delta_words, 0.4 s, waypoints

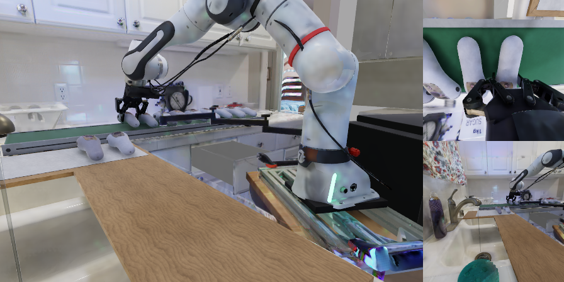R -370 158 1117, -28 94 21, -80 -10 -59, 59. Camera 237, 0 22 97, 100 0 0

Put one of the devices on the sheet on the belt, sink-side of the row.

R left 2 near 1 tipaway 0 open 17
